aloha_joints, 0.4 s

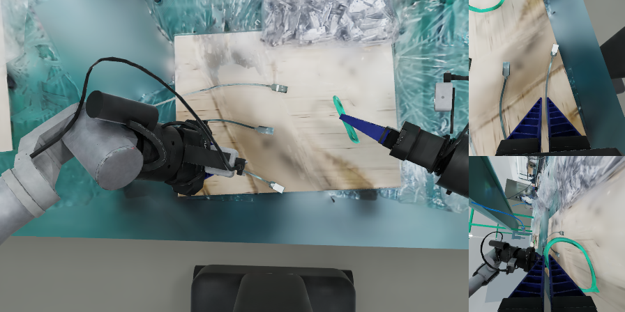R joints -18 -34 19 -58 -133 64 -130, 390 -129 83, 46 87 -17, 11 -25 -96, 9. L joints -43 49 -59 -89 85 52 154, 313 77 15, -9 -55 -83, -99 16 0, 11. Camera 303 -9 856, 3 8 -100, 2 -100 -8
[-0.755, 0.849, -1.036, -1.555, 1.489, 0.912, 2.689, 0.11, -0.315, -0.599, 0.326, -1.011, -2.325, 1.108, -2.263, 0.09]

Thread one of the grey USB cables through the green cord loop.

[-0.754, 0.849, -1.034, -1.553, 1.491, 0.912, 2.693, 0.00, -0.315, -0.599, 0.326, -1.011, -2.325, 1.108, -2.263, 0.00]
